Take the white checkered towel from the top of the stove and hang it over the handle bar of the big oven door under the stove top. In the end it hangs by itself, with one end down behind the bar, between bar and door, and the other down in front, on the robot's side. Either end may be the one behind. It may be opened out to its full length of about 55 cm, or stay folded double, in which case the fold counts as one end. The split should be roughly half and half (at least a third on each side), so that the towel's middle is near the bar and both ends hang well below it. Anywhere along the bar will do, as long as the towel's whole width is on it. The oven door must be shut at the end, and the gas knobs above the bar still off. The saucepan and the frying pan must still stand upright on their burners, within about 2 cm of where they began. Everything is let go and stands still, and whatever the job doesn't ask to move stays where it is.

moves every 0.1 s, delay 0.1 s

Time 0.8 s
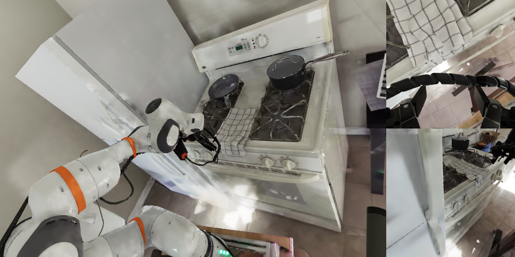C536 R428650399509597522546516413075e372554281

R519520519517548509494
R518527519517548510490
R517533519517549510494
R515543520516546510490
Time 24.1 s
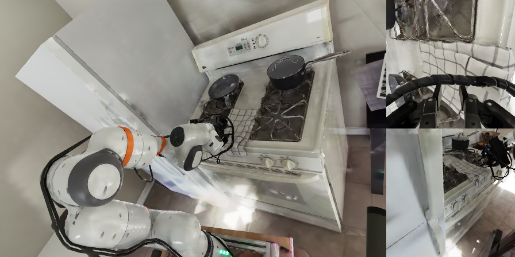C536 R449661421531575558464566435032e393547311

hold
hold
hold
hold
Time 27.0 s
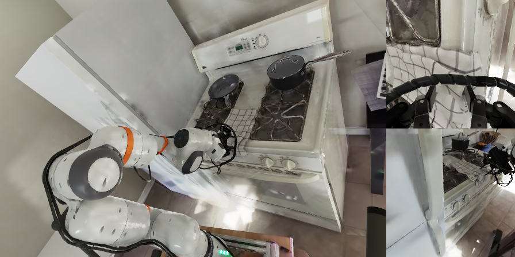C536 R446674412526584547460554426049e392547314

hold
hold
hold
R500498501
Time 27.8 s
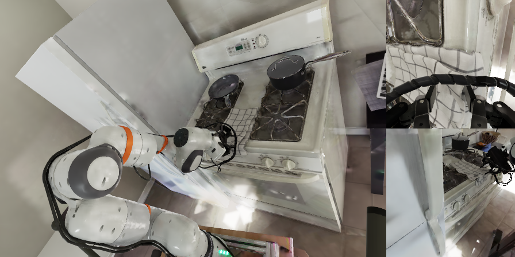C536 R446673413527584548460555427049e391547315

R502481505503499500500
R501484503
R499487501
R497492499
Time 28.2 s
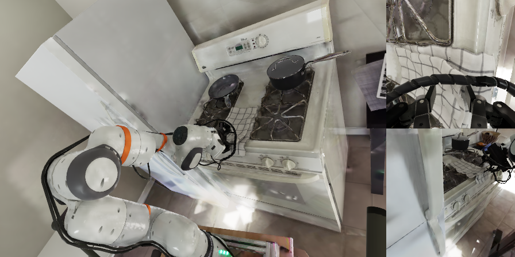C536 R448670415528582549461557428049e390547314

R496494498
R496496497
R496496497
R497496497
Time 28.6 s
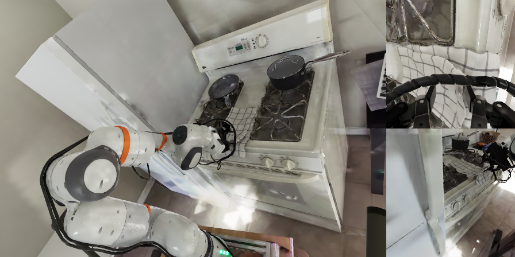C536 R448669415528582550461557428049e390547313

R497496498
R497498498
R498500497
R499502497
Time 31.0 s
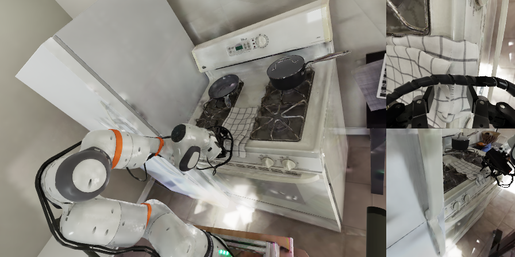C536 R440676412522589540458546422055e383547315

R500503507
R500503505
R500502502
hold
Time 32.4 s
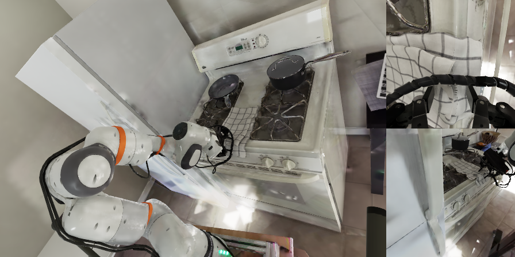C536 R440677414521589540456545422055e385547317

R501499498500500499460
R501499498500500499460
R502499497500500500460
R501500497500500500467
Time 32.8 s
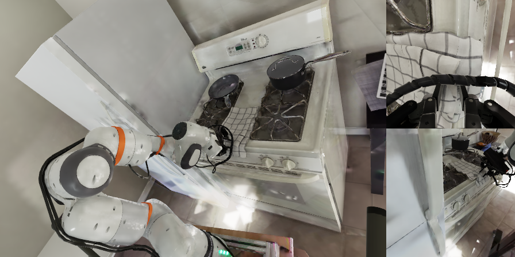C536 R440676414521589540457546422028e384547317

R500503496499500500476
R499506495498500501480
R499507495498500501481
R500498496499500501481
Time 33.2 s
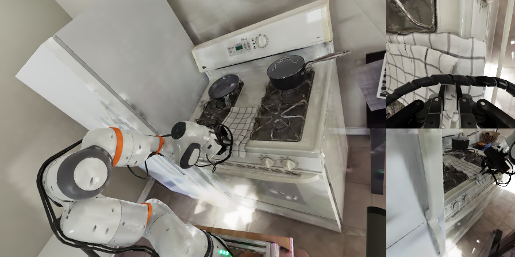C536 R441675414522589541458546422018e383547315

R500488497499500501481
R501475499
R503463502
R504466504
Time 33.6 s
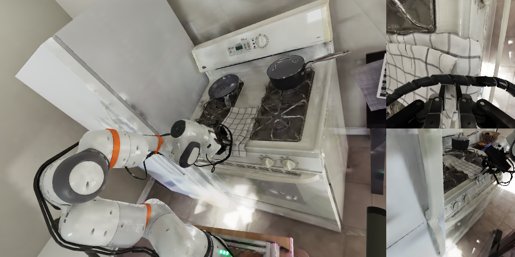C536 R440673413521590539457544421016e381547313

R504473505501501499485
R504483505501501499486
R503489505501501499486
R504492506
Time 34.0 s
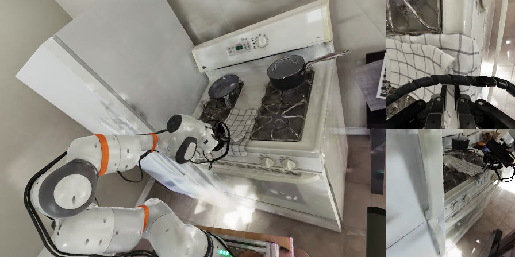C536 R441667413521590538457544421014e376548309

R504492506
R503492506
R502493505
R501496503
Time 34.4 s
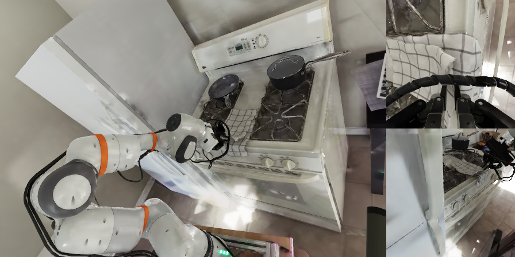C536 R441666414521590539457544421014e375548309

R500498502
hold
hold
hold
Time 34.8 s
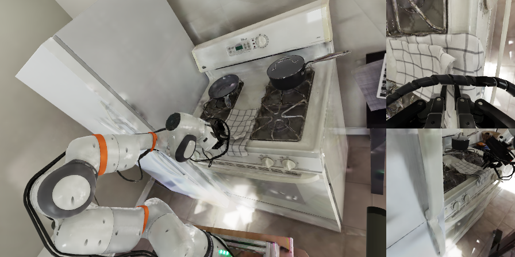C536 R442665415522589539457545422013e375548309

R500500501494500504490
R501498503488500507490
R503495507480500511490
R506493511475500514490
R508495516471500518490
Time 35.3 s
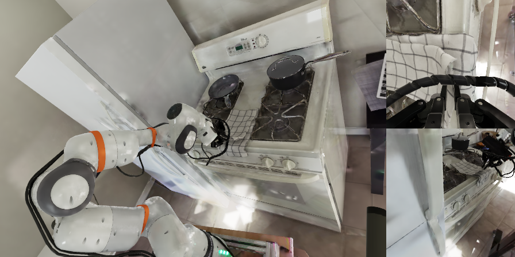C536 R441665413516595526455530416013e375548311

R509500520469501520490
R509507524472501521489
R509512527475501521489
R507516526482501518489
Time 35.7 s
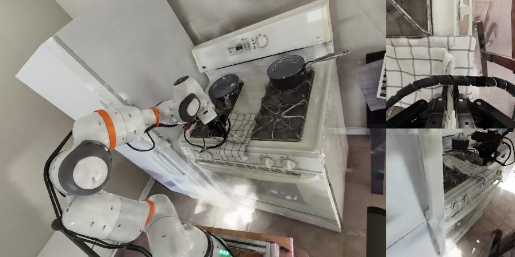C536 R443661414503600494452496412010e387548321

R505517522488501514490
R501516518494500510490
R496515513497500507490
R492513509498499505490
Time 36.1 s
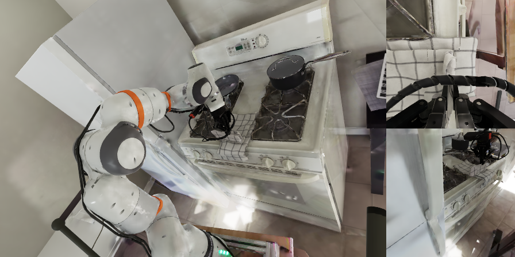C536 R447662418492598481451480415010e404550330

R491512507499499504490
R490512506500498504490
R491512505500498504490
R492511504500499503490
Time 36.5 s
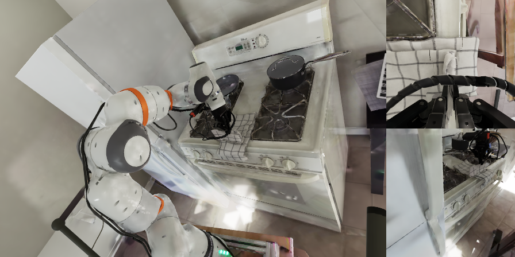C536 R446663419491598480452478415010e406551331

R493510503500499503490
R493510501
R493509501
R493509500
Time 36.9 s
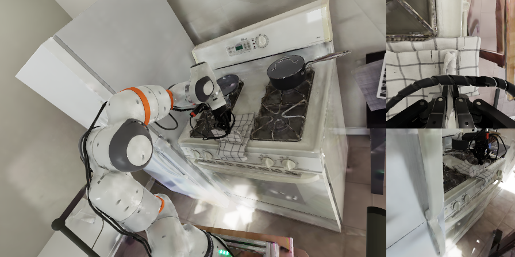C536 R446663420490598480452478415010e407552331

R493509500
R493509500
R493508500
R494508500
R494508500
R494508500
R494508500
R494508500
R494508500
R494508500500499502514
R494509500500499502509
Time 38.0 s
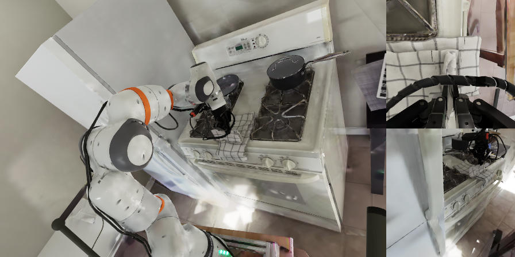C536 R446663420490598480452478415010e407552332

R494510499500499502509
R496508500
R500503501
R502499502
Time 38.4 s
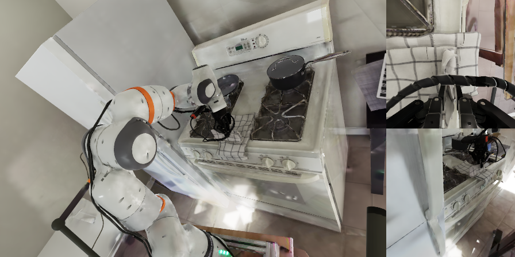C536 R444667419487597478454475415018e409552333

R503497502502500498481
R503497502502500498481
R503496502502500498485
R504496502502500498492
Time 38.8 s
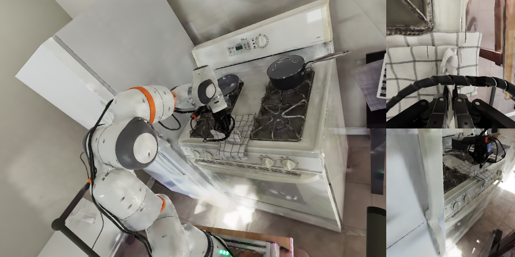C536 R443667419487597478454475415007e409553333

R504496501502500498493
R504496501502500498493
R504496501
R503497500
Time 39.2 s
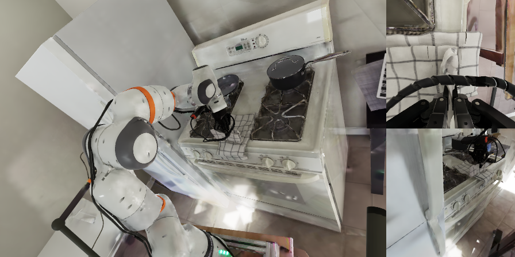C536 R444667420488597479454476415007e409552333

R502498499
R500500498
R499501498
R499502498
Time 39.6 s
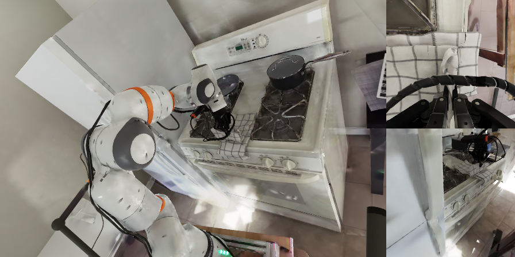C536 R445666420489597480453477415007e408552332

R499501498
hold
hold
hold
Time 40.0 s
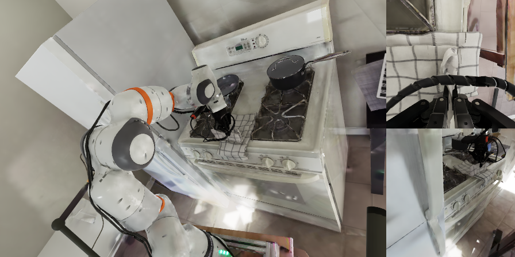C536 R444666420489597480453477415007e407552332

hold
R498492498504500499493
R497484496507500497493
R493463490514500492493
R491444483520500488493
R490427476524500484493
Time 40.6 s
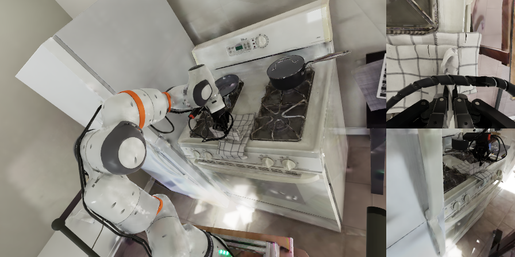C536 R443662421490599489453485413007e400550328

R490417470524501482493
R489413470524501482493
R489413473523501483493
R491416479521501485493
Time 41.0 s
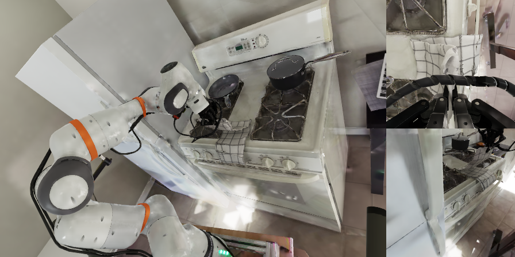C536 R441637416505599514452514413007e372549311

R494419484519500487493
R496428490516500490493
R497436494513500492493
R497455498508500496493
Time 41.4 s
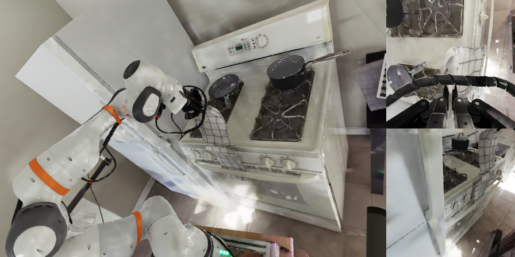C536 R440611411519592534456539419007e354557295

R498469501505500498493
R498484503
R499493505
R499498506498499502493
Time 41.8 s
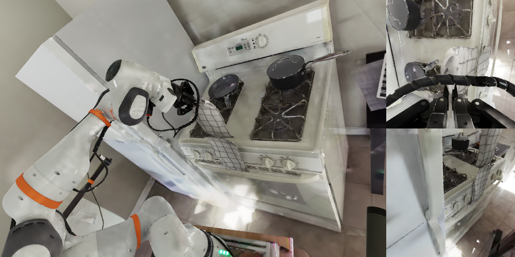C536 R440601410524588541457547423006e349560290

R499500507498499503493
R499500507498499503493
R499500507498499503493
R499500506498499502493
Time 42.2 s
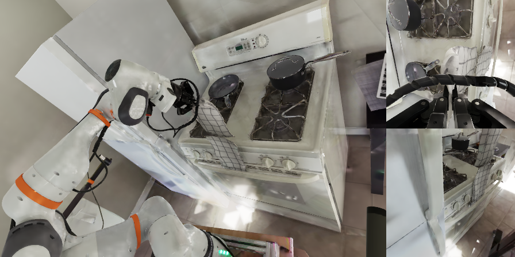C536 R440600410523588541458548423006e350560290

R499501505498499502493
R499501504
R500501502
hold
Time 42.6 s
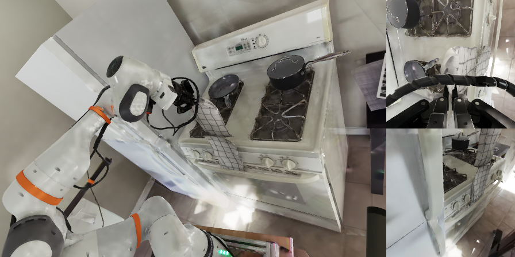C536 R439600411521589540457546422006e351559291

hold
hold
R500500498
R501500497
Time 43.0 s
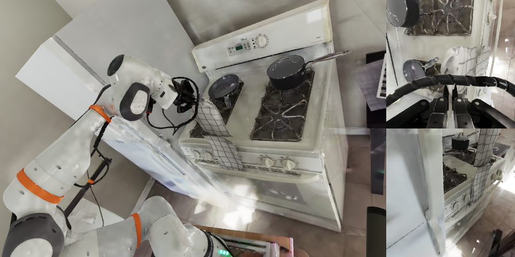C536 R439601412520589540458545421006e352558292

R501500497
R501499497
R500499497
R500500498
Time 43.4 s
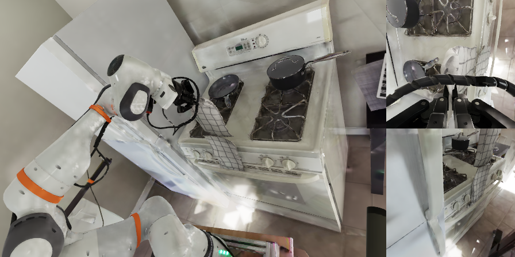C536 R440600412521589540457545422006e352559292

hold
hold
R500502499
R500502499
R496510493498500501493
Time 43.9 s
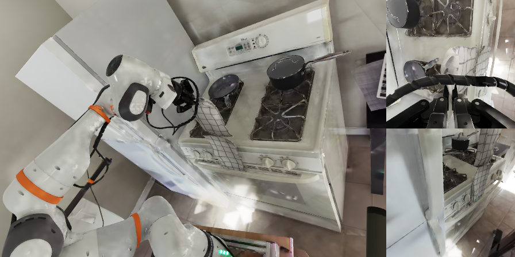C536 R439600411521589540457545422006e351559292

R493519486496500502493
R485537472491500505493
R478552460487500507493
R472563449483500508493
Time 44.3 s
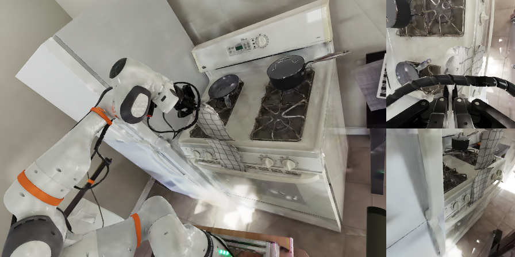C536 R437606407518592535455539419006e350560291

R468567444481500509493
R466568440479499509493
R465566438478499510493
R465564436476499511493
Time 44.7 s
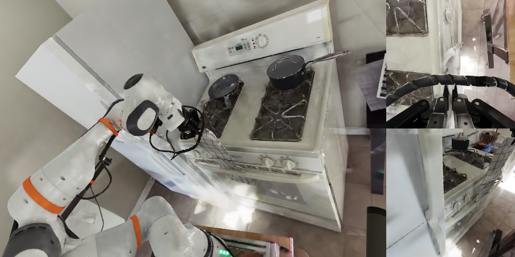C536 R428626391506599515452516414006e347563288

R465562435475499512493
R466564437474499513493
R467565439473500513493
R470572447474499512493
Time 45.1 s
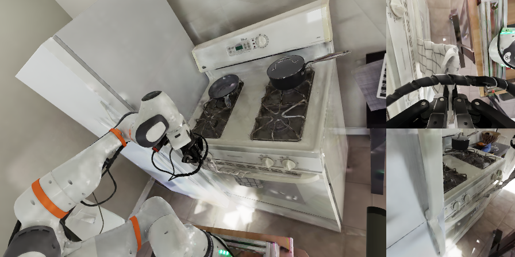C536 R418646371492599490452487413006e346563287

R473577453474499512493
R480585467480499509493
R487591479486499506493
R497596497493500502493
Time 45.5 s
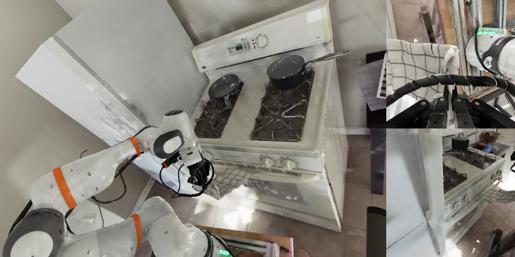C536 R410668357482593468456463418006e352558294

R500598509498500501493
R504598522502501500493
R506597530505501500493
R507592535507501499493
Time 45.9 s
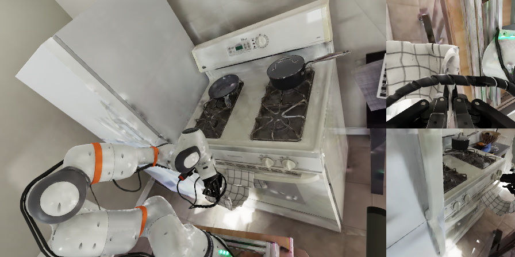C536 R414694357485593467455464418006e371550310

R504588540509501500493
R497572539509502503493
R492558536509503504493
R492538527507503504493
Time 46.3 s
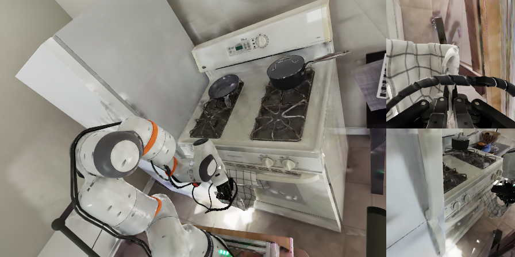C536 R418715364491596472455471415006e403550329

R493523519504502503493
R493512514
R494506512
R495504510
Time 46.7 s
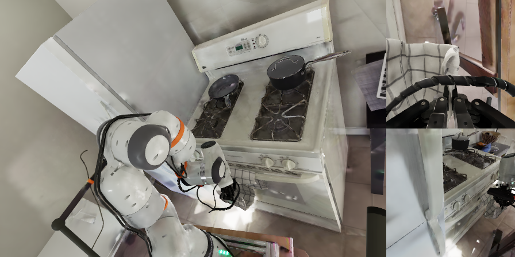C536 R418722367486596476454472416006e417555334

R495504507
R495504506
R496503503
R498502502
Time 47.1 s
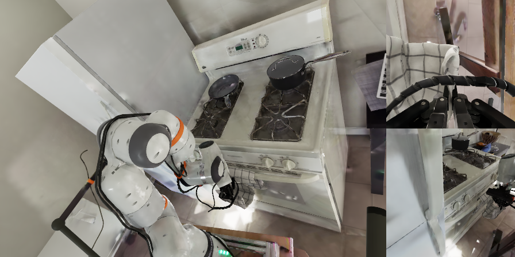C536 R417723369487596477454473415006e417556335

hold
hold
hold
hold
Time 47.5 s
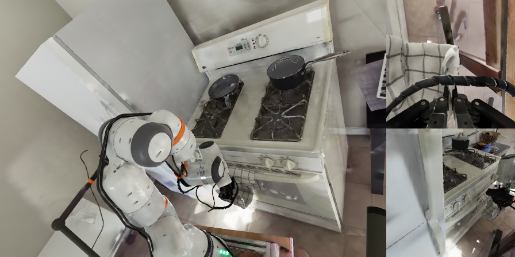C536 R416723369487596477454474415006e418556336

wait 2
R500490497
R499481496
R497457492
R497435484
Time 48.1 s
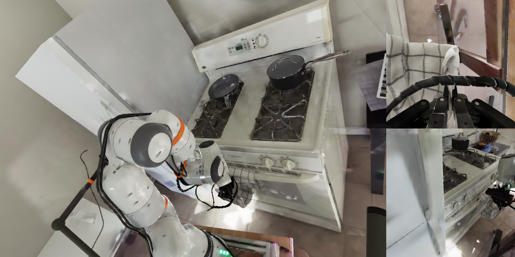C536 R415722371485596478453474416006e415555334

R499414477498498497493e336474430
R501400473498497494493e320489411
R504390477500496493493e326507401
R510383488503496490493e343524398
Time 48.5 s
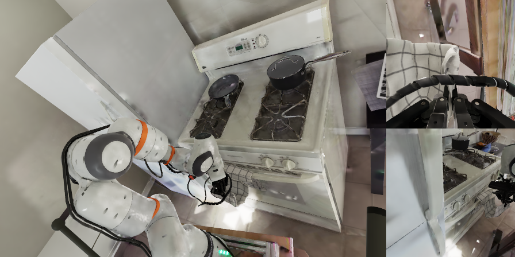C536 R411706367478594473454466418006e391549324

R520380503509497488493
R521381512512498487493
R515389518516498489493
R509401519517498491493
